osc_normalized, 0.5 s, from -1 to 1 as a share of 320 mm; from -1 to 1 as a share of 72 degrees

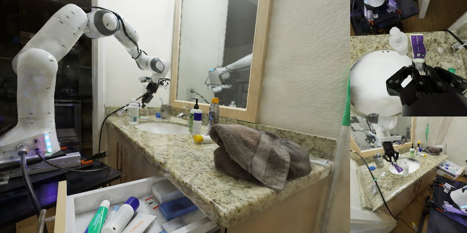R 586 39 107, -42 20 -89, 43 90 -1, 28. Camera -221 -821 208, 80 58 -14, 59 -80 6

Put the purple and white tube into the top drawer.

[0.003, 0.000, 0.073, 0.000, 0.000, 0.000, 0.99]
